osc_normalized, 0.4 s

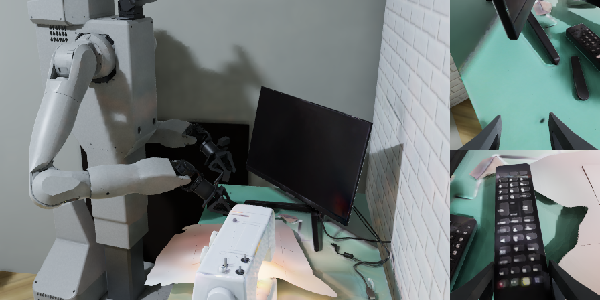R 511 -125 60, 77 18 -62, 22 -97 0, 48. L 411 154 79, 79 -30 -53, -38 -92 -4, 43. Camera 1042 -1661 871, -32 88 -34, 94 34 0

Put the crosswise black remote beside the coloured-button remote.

[-0.288, 0.018, -0.084, 0.006, 0.027, -0.358, 0.30, 0.000, 0.000, 0.000, 0.000, 0.000, 0.000, 0.03]
